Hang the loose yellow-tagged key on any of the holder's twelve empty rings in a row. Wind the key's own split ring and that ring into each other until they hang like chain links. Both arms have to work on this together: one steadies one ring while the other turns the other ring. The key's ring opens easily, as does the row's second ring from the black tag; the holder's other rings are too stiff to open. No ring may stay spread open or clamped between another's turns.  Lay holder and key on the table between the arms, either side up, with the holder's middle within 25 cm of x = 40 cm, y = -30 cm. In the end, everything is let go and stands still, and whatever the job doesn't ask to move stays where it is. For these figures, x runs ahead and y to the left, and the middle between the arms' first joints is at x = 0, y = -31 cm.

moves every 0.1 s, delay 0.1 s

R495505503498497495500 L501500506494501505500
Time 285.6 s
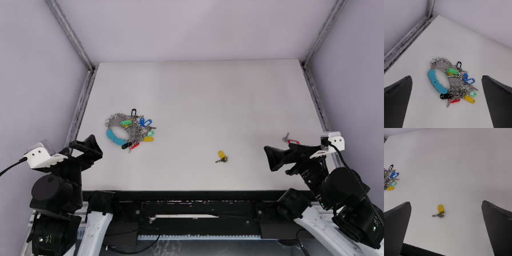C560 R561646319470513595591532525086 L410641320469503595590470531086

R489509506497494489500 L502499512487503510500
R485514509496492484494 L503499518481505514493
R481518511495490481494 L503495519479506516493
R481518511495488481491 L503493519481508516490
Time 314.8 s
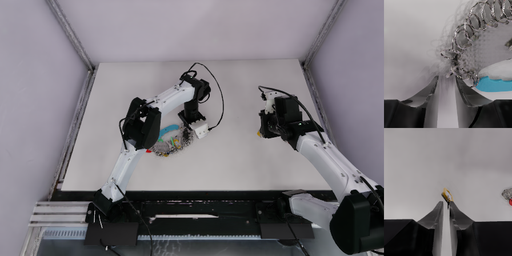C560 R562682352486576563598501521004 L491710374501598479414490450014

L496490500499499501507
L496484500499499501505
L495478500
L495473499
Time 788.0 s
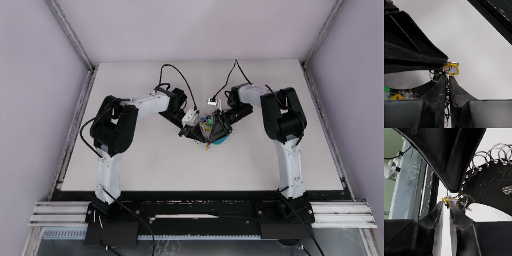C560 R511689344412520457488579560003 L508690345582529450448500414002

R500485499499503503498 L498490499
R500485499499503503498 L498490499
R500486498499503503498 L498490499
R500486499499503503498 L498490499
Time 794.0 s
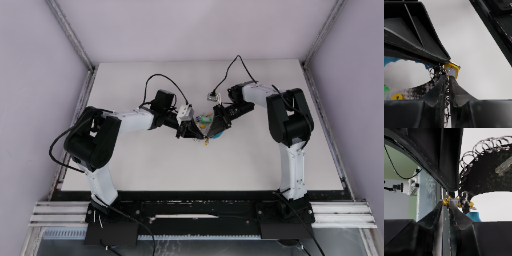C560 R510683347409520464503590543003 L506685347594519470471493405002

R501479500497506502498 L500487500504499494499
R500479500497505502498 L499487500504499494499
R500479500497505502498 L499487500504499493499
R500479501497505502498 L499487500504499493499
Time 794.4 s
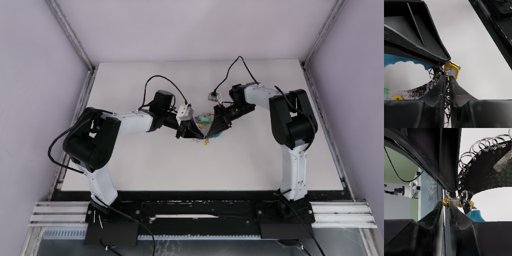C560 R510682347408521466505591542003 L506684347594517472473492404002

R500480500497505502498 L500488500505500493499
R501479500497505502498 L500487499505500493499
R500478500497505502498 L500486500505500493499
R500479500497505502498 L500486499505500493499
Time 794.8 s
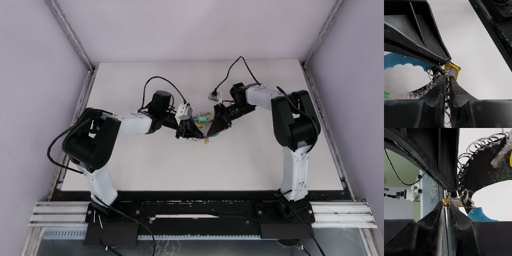C560 R510682348408521469508592540003 L506684347595515474475491404002

R500478500497505503498 L500486499505500493499
R500478500498505503498 L500486499506500493499
R500478500498504503498 L500486499506500493499
R500478500498504503498 L500485499506501493499
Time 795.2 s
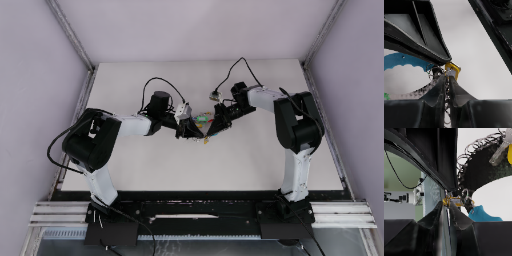C560 R510681348407522471510592537003 L506683348596513475476490403002

R499478500498504503498 L500485499506501492499
R500479499498504503498 L500486498506501492499
R500479499498504503498 L500486498507501492499
R499480499498504503498 L500486498507501492499
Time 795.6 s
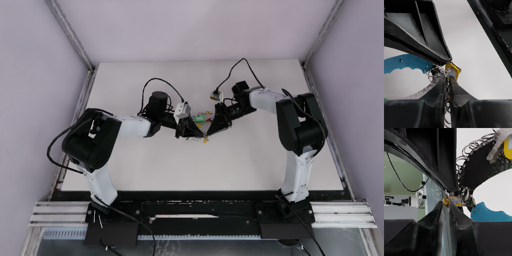C560 R509680348406522474512593535003 L505682348597511477478489403002

R500480499498504504498 L500487498507501492499
R500480500499504504498 L500487498507502492499
R500481500499503504498 L500487498508502492499
R500481500499503504498 L500488499508502492499
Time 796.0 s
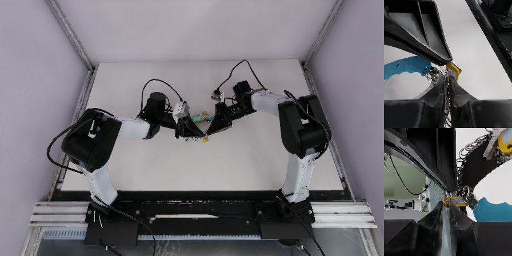C560 R509679348405522476513594532003 L505681348597509478479488403002

R500483499499503503498 L501489498508502492499
R500484499499503503498 L501490497508502492499
R500484499499503503498 L501490497508502492499
R500484499499503503498 L501490497508502492499
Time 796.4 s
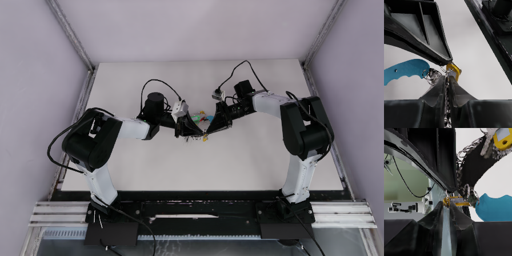C560 R509678349405521478514595529003 L505680349598507479480488403002

R500484499499503503498 L501490497508503492499
R500484499500503503498 L501490497508503492499
R499485499501503503498 L500490496509503493499
R499485497501502503498 L500491495509503494499
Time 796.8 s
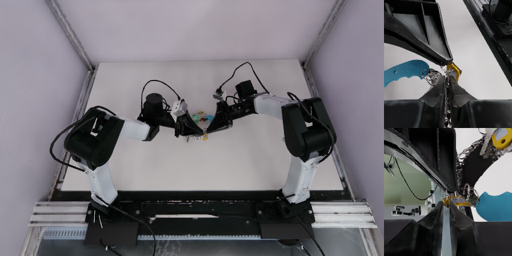C560 R509677349404520481514595526003 L505679349598505480481488403002

R499486497 L500491494509503494499
R499486497 L500491495509503494499
R499486497 L500492495509503494499
R499488498 L500493495509503495499
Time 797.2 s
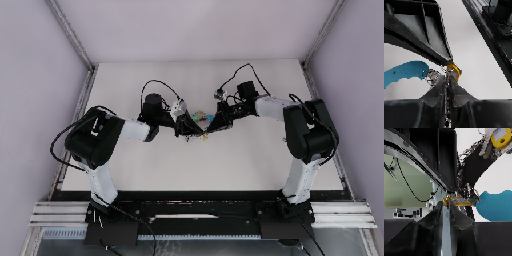C560 R509676349403519482514596526003 L505678349598503480480489403002

R499491498 L500496496507502496499
R499494499 L500498496505502497499
R499494499 L500498496505502497499
R499494499 L500499497504502498499
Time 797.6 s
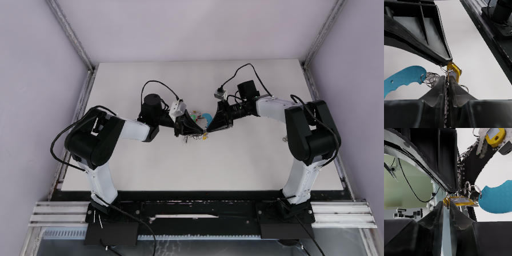C560 R509675349403519483514596526003 L505677349598502479479492402002

R499494499 L500499497504502498499
R499495499 L500499496504502498499
R499494499 L500499497504502498499
R499495499 L500499497504502498499
R499494499 L500499497504502498499
R499495499 L500499497504502498499
R499495499 L500499497504502498499
R499494499 L500499497504502498499
R499494499 L500499497504502498499
R499495499 L500499497504502498499
R499495499 L500499497504502498499
R499494499 L500499497504502498499
R499494499 L500499497504502498499
R499495499 L500499497504502498499
R499495499 L500499497504502498499
R499494499 L500499497504502498499
R499495499 L500499497504502498499
R499495499 L500499497504502498499
R499495499 L500499497504502498499
R499494499 L500499497504502498499
R499495499 L500499497504502498499
R499495499 L500499497504502498499
R499495499 L500499497504502498499
R499495499 L500499497504502498499
R499495499 L500499497504502498499
R499494499 L500499497504502498499
R499495499 L500499497504502498499
R499495499 L500499497504502498499
R499495498 L500499497504502498499
R499495499 L500499497504502498499
R499495498 L500499497504502498499
R499495499 L500499497504502498499
R499495498 L500499497504502498499
R499495498 L500499496504502498499
R499495498 L500499497504502498499
R499495499 L500499497504502498499
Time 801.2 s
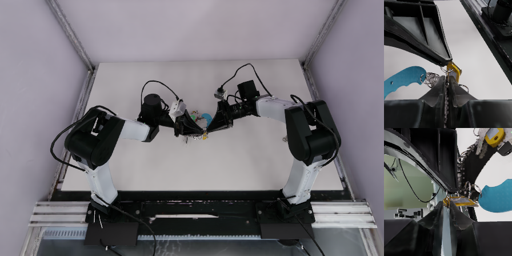C560 R509675349403519483514596525003 L505677349598502479479492402002

R499495498 L500499497504502498499
R499495499 L500499497504502498499
R499495498 L500499497504502498499
R499495498 L500499497504502498499
R499494499501500501498 L500498497504502498499
R499493499 L500498497504501497499
R499493499501502500498 L500497497504501497499
R498493500 L500497497504501497499
R498493500500503500498 L500497498504501497499
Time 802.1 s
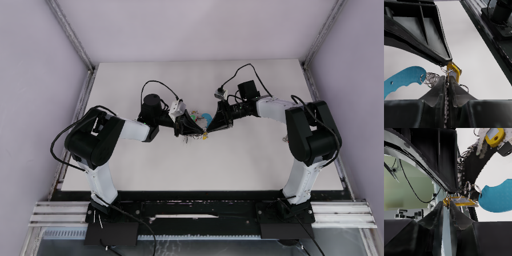C560 R509674349403519484514596525003 L505677349598502479479492402002

R498494501499504500498 L500498498504500498499
R498494501499504500498 L500498498504500498499
R498494502499504499498 L500498499505500498499
R498493502499504500498 L500497499505499497499
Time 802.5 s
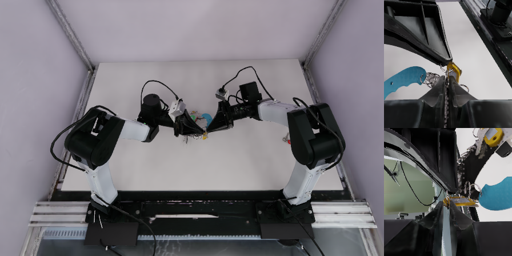C560 R509674349403519487515596524003 L505676349598501479479492403002

R498493503500505500498 L500497500505499497499
R498492503500505500498 L500496500505499497499
R498492503500505500498 L500496500504499497499
R498493504500505500498 L500496501504499497499
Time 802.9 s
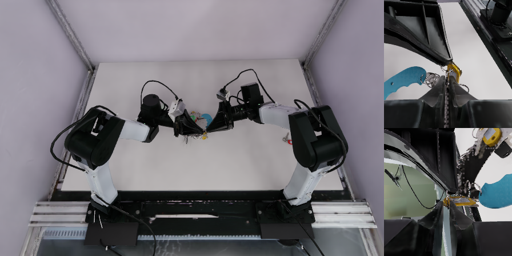C560 R509674349402519490516596521003 L505676349598501479479492403002

R498493504500505500498 L500497501505498497499
R498493505500505500498 L501497501505498497499
R498494505500506500498 L501497501505498497499
R498494505500506501498 L501497502505498498499
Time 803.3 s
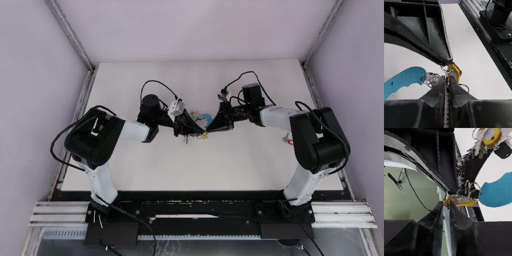C560 R509673348402518492517597518003 L505675348598500479479492403002

R498493506501506501498 L501497502505498498499
R498493506501506501498 L501497503505497497499
R498493506501506501498 L501496503504497497499
R498492506501506501498 L501496503505497497499
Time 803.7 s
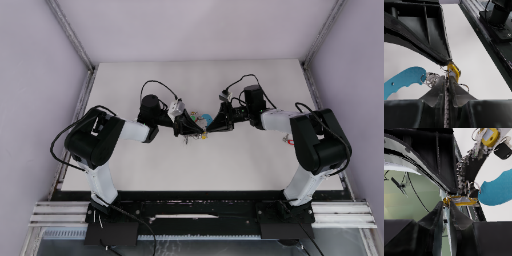C560 R509673348402517496516597516003 L505675348598500479479492403002

R498493507501506501498 L501496504505497497499
R498493507501506501498 L501496504504497498499
R498494507501507501498 L501497504503497498499
R499494506501507501498 L501497505502497498499
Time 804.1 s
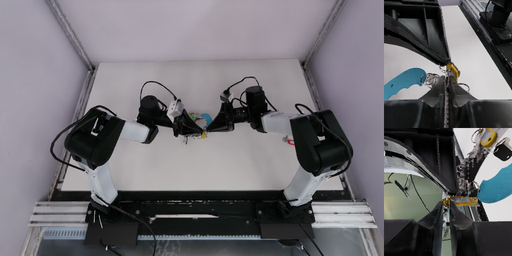C560 R509672348401516498515598514003 L505675348598499479479495402002

R499494506501507501498 L501497505501496499499
R499495507500507501498 L501498505501497499499
R498496507500507501498 L501499505500497500499
R498496506500507502498 L501499505500497500499
